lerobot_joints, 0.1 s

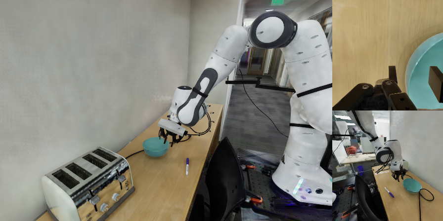R joints 4 25 -10 -133 9 172 79, 579 -79 126, 25 -5 -97, 97 -4 25, 41. Camera 317 685 621, 32 -88 -34, -94 -34 0
{"j1.pos": 3.7, "j2.pos": 25.0, "j3.pos": -9.7, "j4.pos": -132.9, "j5.pos": 8.6, "j6.pos": 171.7, "j7.pos": 78.7, "grip.pos": 47}

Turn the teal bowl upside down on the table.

{"j1.pos": 3.2, "j2.pos": 27.0, "j3.pos": -12.5, "j4.pos": -127.7, "j5.pos": 11.6, "j6.pos": 164.8, "j7.pos": 85.4, "grip.pos": 47}
